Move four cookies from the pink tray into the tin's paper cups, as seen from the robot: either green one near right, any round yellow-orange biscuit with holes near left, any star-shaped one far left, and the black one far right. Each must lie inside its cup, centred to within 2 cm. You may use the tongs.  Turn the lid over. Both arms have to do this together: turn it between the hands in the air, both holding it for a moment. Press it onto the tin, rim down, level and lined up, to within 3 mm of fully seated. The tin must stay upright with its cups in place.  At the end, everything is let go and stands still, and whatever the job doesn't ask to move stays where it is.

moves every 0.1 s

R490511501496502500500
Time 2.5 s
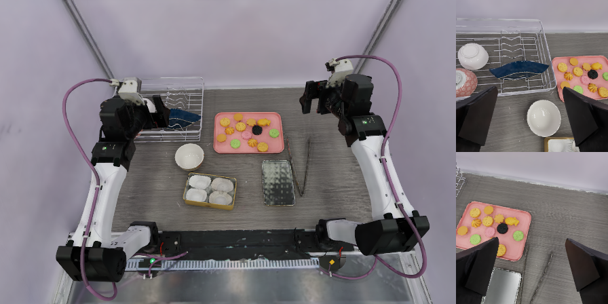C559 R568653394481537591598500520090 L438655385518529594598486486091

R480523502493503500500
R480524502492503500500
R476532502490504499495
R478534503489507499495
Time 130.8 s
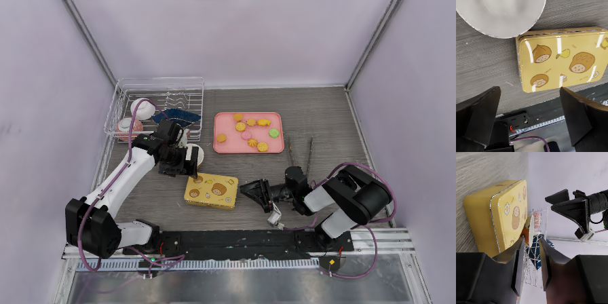C559 R507710334402513483486401502020 L458705349526593525596478482083

hold
hold
hold
hold
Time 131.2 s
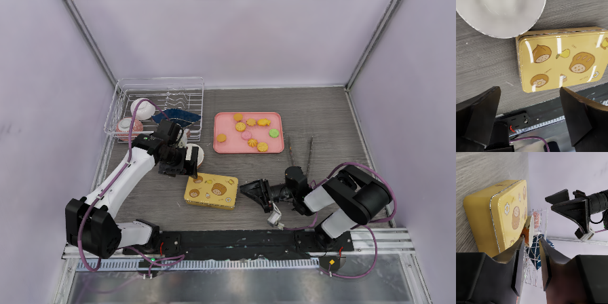C559 R507710334402513483486401502020 L458705349526593525596478482083

hold
hold
hold
hold
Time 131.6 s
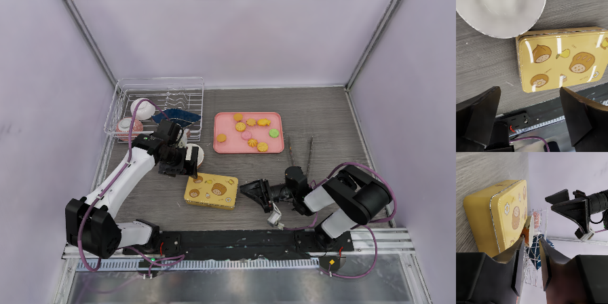C559 R507710334402513483486401502020 L458705349526593525596478482083

hold
hold
hold
hold
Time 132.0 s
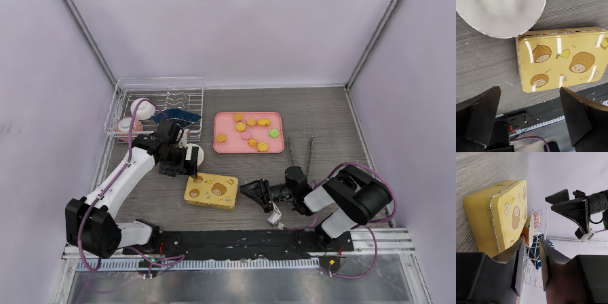C559 R507710334402513483486401502020 L458705349526593525596478482083

done
